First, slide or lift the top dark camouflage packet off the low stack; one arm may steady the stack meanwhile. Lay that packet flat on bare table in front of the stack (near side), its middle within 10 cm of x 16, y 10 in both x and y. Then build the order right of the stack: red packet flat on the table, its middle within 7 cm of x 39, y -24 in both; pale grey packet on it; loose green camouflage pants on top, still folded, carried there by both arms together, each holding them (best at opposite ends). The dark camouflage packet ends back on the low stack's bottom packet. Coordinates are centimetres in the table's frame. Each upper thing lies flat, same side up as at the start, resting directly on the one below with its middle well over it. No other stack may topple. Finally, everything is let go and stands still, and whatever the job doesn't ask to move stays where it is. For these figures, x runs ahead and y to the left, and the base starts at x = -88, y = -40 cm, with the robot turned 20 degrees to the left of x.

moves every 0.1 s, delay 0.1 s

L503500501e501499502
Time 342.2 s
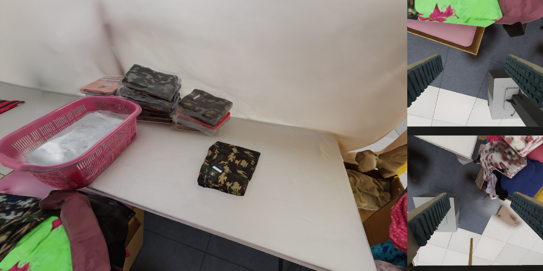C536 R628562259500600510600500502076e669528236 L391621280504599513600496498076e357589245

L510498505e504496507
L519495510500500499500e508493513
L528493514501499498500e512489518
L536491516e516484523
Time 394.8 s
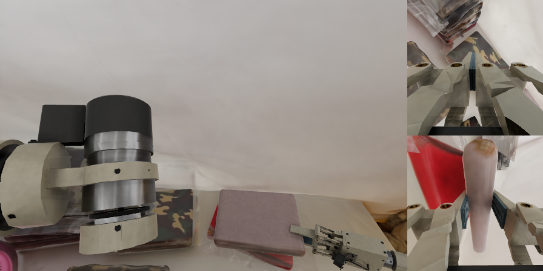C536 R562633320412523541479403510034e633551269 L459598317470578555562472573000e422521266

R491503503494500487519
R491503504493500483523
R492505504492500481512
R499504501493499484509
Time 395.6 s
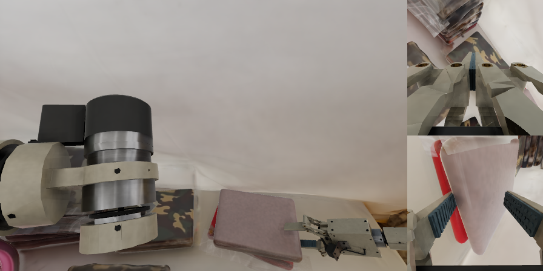C536 R563637319430563533443422527063e622525272 L459598317470578555562472573000e422521266

R515484493
R512473495501500502510
R508464498502500504510
R505471499502500504510
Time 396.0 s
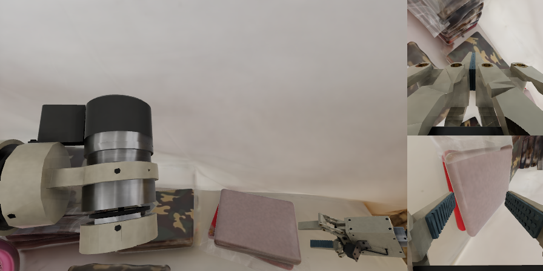C536 R568626317428561533445421527071e626518269 L459598317470578555562472573000e422521266

R503481500502500503500
R502491500
R501497500
hold
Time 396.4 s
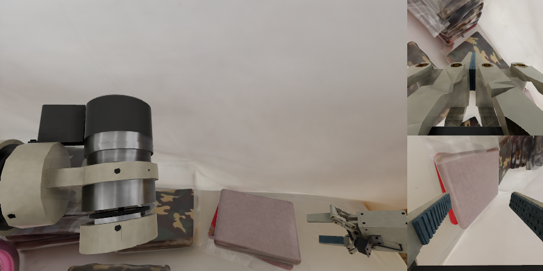C536 R569621317427559534447419525074e629514267 L459598317470578555562472573000e422522266

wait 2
R497500502501498498500 L505504495500498497514
R494500503502496497500 L509508489499497494508
R489499506505491494500 L517515478499496489524
R485499509508486491500 L524521469499494485517
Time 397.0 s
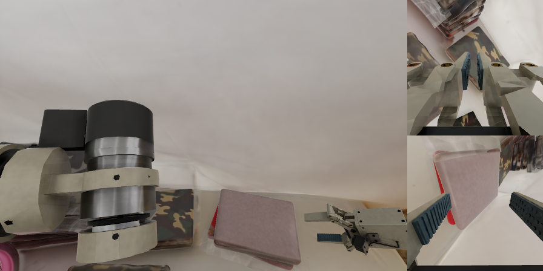C536 R567621318427561531441421518074e625513268 L463602311476581553555467576013e421523267

R483499510509484490500 L527524464498494483532
R482500510509484489500 L528525462498494481522
R482500510509483488500 L528525463498494482533
R483499510510482488500 L527524463497494483522
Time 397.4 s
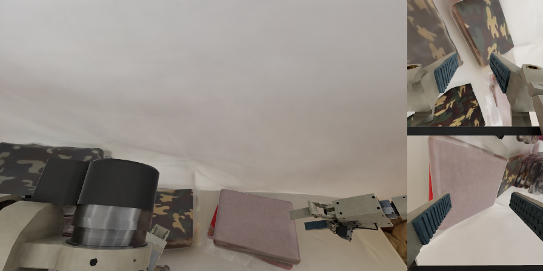C536 R559621323432570522427432491074e613512269 L476612295494587549536456582052e420527268

R482499510511482488500 L522519471498495486523
R482499510510482488500 L515514480499496490512
R482499511510481487500 L508508488499498495508
R483500510510481487500 L502502496
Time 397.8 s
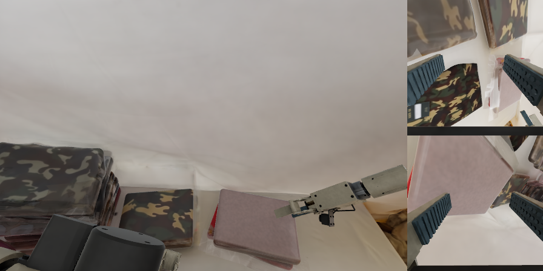C536 R552621327441579516423450460074e600512270 L483619286505588547524453585075e421532269

R482500510511481488500
R483500511510482488500
R482500511510481487500
R483500510510481488500
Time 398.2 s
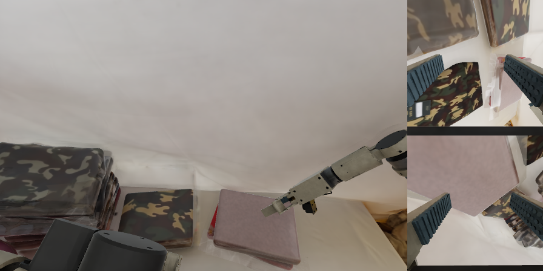C536 R544621332453587513432473432074e587515269 L483619286505588547524453585075e421532268

R483499510510481488500
R482500511510482488500
R482500511510483488500
R483500510510483488500
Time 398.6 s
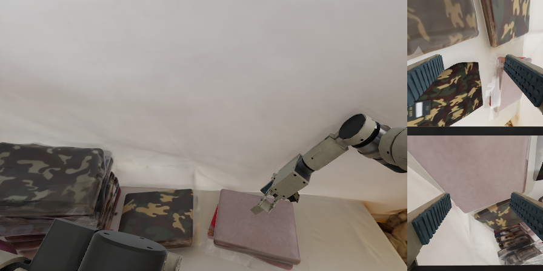C536 R537620337466593516450496413074e576520267 L483619286505588547524453585075e421532268

R483499510509484489500e487514498
R484499510508485491500e492515500
R488500507506490494500
R493501504504494496500 Le498505501
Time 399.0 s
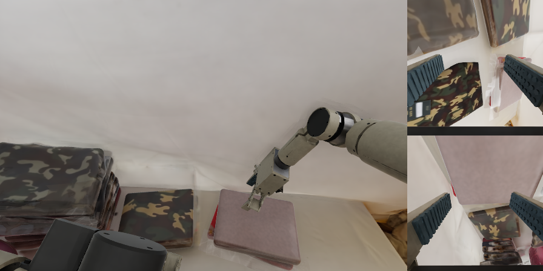C536 R531620341475595521470513406074e571525266 L483619286505588547524453585075e421532269

R496500502501496498500 Le498505501
hold
hold
hold
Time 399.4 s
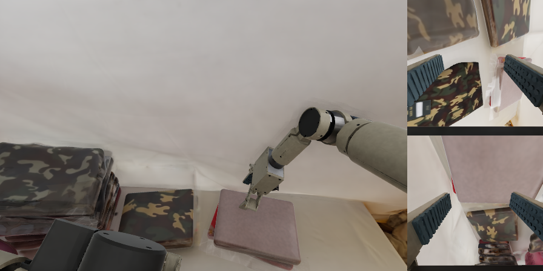C536 R530620341476595521473514405074e569528266 L483619285505588547524453585075e421533269

hold
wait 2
B496498501
B492495503
B488493504
